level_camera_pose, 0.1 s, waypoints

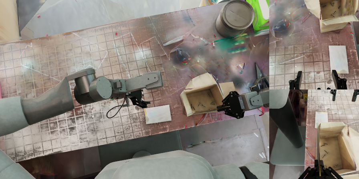R 288 861 87, -70 70 -14, -19 1 98, 2. L 36 871 145, 57 82 9, 15 0 -99, 70. Camera 961, 0 98 17, 100 0 0
R572715272430570486481501598002 L509718286557582509515500401070

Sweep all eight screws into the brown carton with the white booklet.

R572719274430571488483500598000 L509718286556582509515501401070
